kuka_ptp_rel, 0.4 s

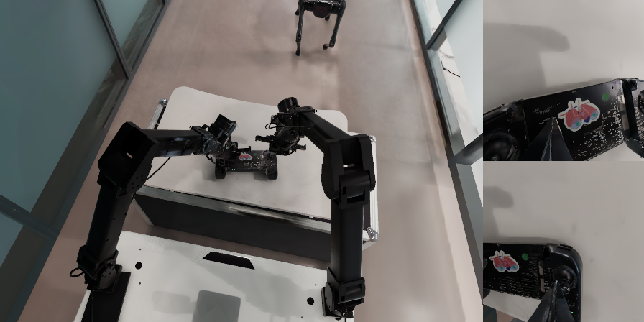R joints 15 127 96 -44 -13 18, 440 -120 65, 11 27 -96, 4 -96 -27, 0. L joints -33 128 84 -14 4 -33, 432 8 40, 38 -34 -86, -6 -94 35, 0. Camera -91 -45 904, 50 3 -86, 10 -100 3

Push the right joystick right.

R: PTP_REL {A1 -0.11, A2 0.02, A3 -0.05, A4 0.06, A5 -0.04, A6 -0.13}
